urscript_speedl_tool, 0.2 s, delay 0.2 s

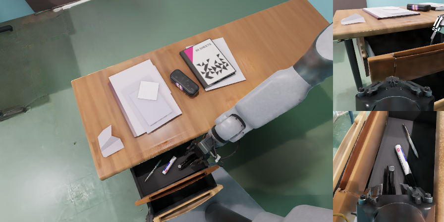R 109 844 72, -37 88 -30, -62 0 78, 40. L -59 824 -125, -5 47 88, 100 0 6, 0. Camera 1024, 1 94 34, 100 -1 0

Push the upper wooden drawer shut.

speedl(in_tool([-0.023, 0.082, -0.272, -0.05, -0.21, 0.21]), a=5) # right
rq_move(117) # right
speedl(in_tool([0.033, -0.022, 0.060, 0.00, 0.00, 0.00]), a=5) # left
rq_move(253) # left
